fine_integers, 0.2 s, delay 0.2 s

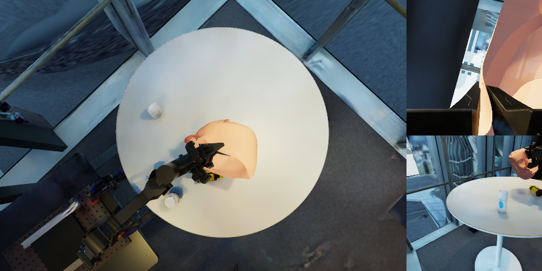R 639 -53 287, 94 -30 18, 10 -27 -96, 3. Camera 554 -73 1185, 7 9 -99, 72 -70 -1
63895,-5299,28679,-11010,11999,-17045,335

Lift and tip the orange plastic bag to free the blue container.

63247,-7889,29331,-9592,12080,-16705,0
